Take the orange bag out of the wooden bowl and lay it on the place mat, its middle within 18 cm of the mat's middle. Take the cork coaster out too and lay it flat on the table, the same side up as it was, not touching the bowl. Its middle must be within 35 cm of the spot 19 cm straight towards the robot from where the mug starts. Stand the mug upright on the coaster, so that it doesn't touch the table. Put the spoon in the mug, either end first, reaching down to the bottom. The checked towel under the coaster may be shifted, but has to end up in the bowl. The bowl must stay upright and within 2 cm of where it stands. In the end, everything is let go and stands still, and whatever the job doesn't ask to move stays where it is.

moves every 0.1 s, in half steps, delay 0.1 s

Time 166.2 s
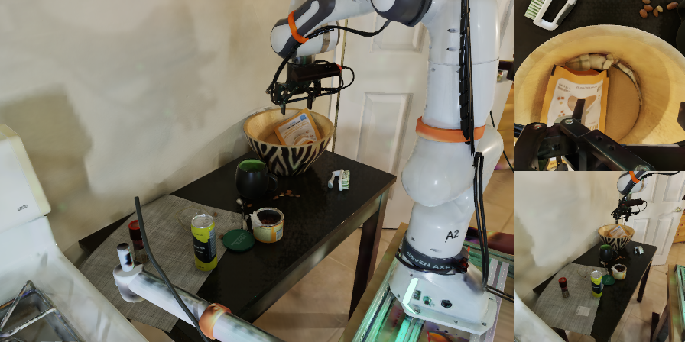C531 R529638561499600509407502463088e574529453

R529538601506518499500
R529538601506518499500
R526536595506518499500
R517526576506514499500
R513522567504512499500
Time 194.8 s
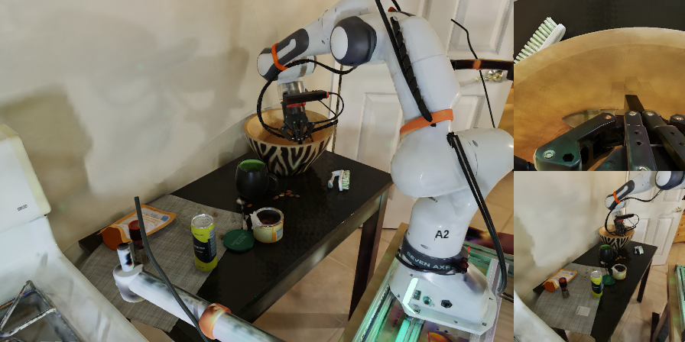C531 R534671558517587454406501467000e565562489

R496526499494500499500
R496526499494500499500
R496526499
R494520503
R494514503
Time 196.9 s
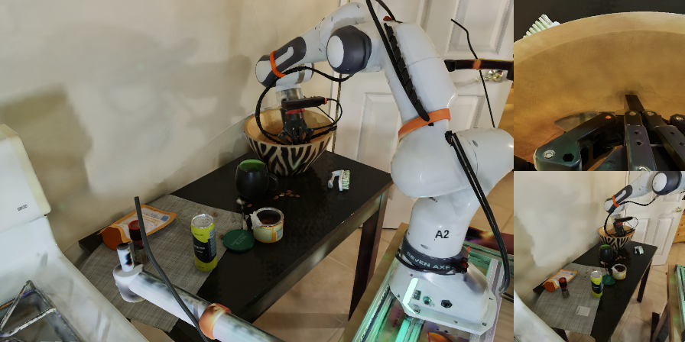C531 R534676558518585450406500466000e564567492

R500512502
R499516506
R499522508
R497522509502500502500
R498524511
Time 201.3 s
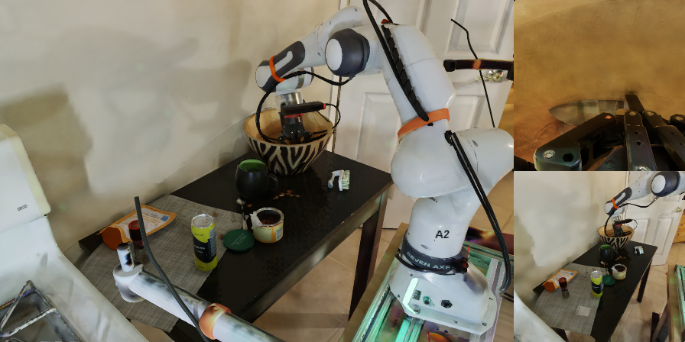C531 R532681561516587454406499467000e564568492

R498476500515540490500
R498474498516550487500
R498474490518554485500
R500474486517558483500
R501474482517558483500
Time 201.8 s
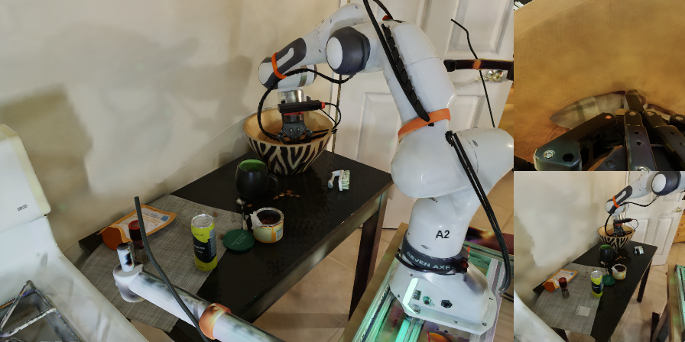C531 R531680564510590457401506490000e564566491

R501474480516558483500
R502476477516558485500
R502476477516560485500
R502478477516560485500
R504478475516560485500
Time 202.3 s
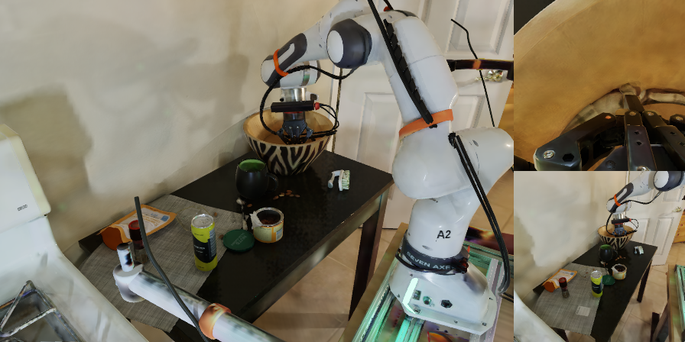C531 R531678565505593464404515524000e563561488

R502478473516558485500
R502480473516558485500
R501480471516558485500
R503482471516560485500
R503484469516560485500
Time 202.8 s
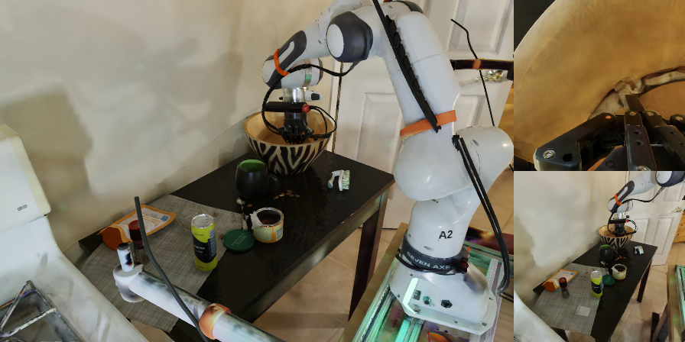C531 R530677565503596472419519556000e562556484

R505486469516560487500
R505488467516560487500
R505490467514558488500
R504490465514558488500
R504494463513554490500
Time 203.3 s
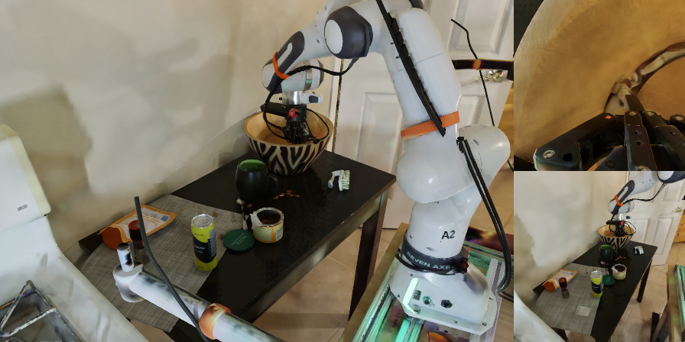C531 R531677565503598480445518581000e560552479

R504496461513548490500
R505498459511544492500
R506496461507532495500
R504492465506520497500
R503488469502512500500
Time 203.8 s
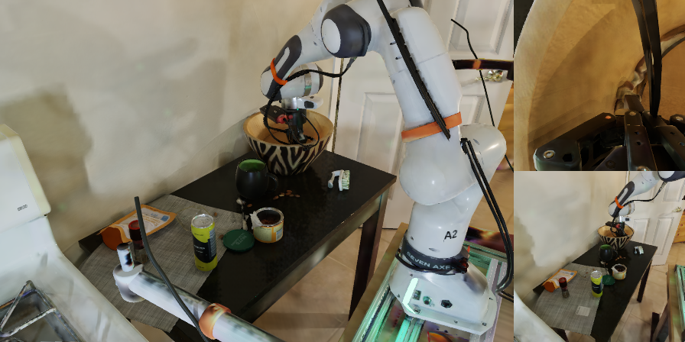C531 R531679563506599486468515593000e558550476

R504486473502508502500
R504486475500508502500
R502488475500506502500
R502490475
R500494478
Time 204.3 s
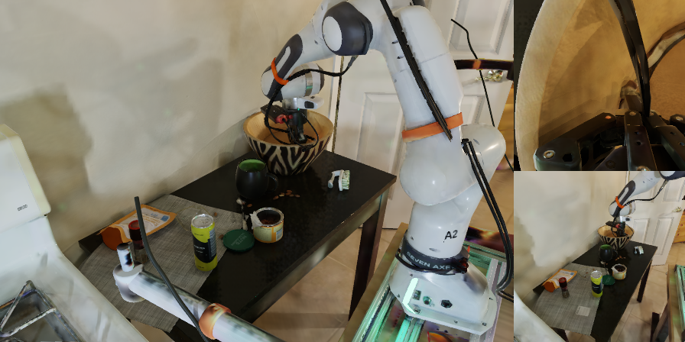C531 R531678562505599487471514595000e558548474

R501500484
R499502492
R500504498
R498506500
R500506502
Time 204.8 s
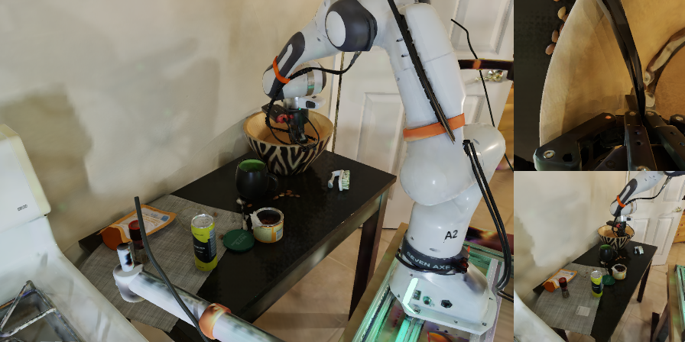C531 R532677559504599487472514595000e559546472

R500506502
R500506502
R500506502
R500506502
R500504502
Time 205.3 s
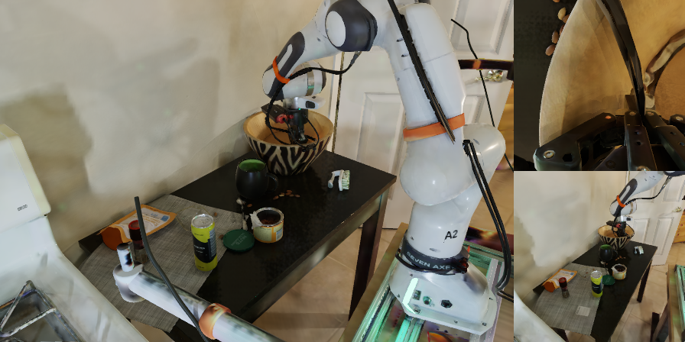C531 R531677559504599487472514595000e559546472

R502504502
R502504502
R502504502
R502504502
R502504502
R502504502
R502504502
R502504502
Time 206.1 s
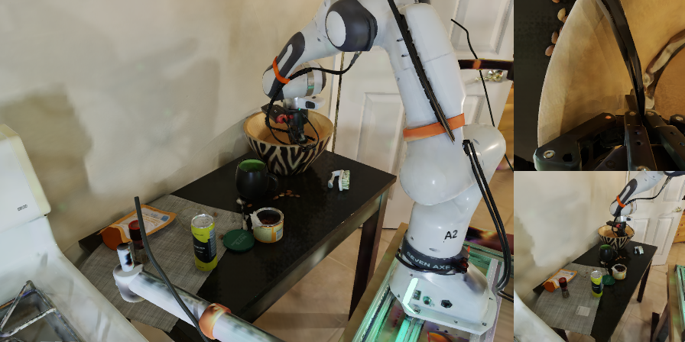C531 R531677559504599487472514595000e559546473

hold
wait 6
R500502502
R499508506
R499510506
R497514509
